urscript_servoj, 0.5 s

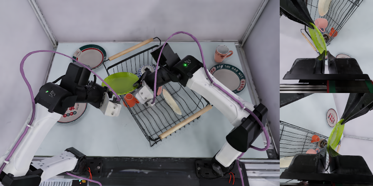R joints 44 95 99 -56 -39 -99, 257 50 276, -9 78 -61, 44 58 68, 5. L joints -29 62 77 -66 18 86, 225 159 285, 38 -58 -72, -72 31 -63, 6. Camera -176 13 958, 51 3 -86, 2 -100 -2
servoj([0.7612, 1.6666, 1.7195, -0.9736, -0.6874, -1.7291]) # right
rq_move(239) # right
servoj([-0.5098, 1.0748, 1.3432, -1.1530, 0.3171, 1.5010]) # left
rq_move(238) # left

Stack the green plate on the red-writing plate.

servoj([0.7611, 1.6688, 1.7295, -0.9812, -0.6858, -1.7291]) # right
rq_move(152) # right
servoj([-0.5162, 1.0727, 1.3410, -1.1398, 0.3068, 1.4869]) # left
rq_move(255) # left
